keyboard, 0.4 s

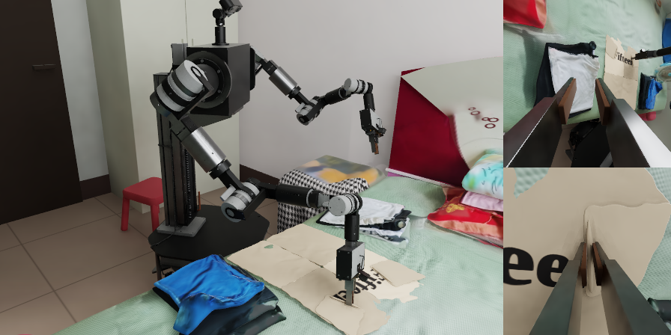R 292 778 980, -2 95 -30, -51 -27 -82, 6. L 519 507 1601, 2 79 -62, -60 -48 -64, 22. Base. Camera 798, 0 34 94, 100 0 0

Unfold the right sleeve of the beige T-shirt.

R> a1 r13 w2 i5 q1 l5 x6 L> d4 f5 w3 i2 x6 B 0 0 0.1
